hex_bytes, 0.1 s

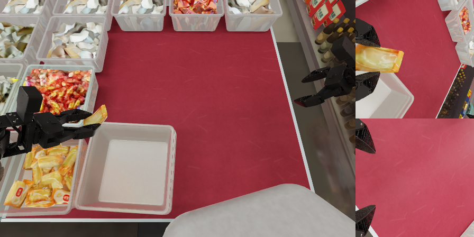R 434 638 396, -43 87 25, 51 1 86, 92. L -265 591 261, 56 67 49, 70 -6 -72, 44. Camera 855, 0 91 41, 100 0 0

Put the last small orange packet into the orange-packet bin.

8008008008008008000026DD7AC73E8257B77F8964
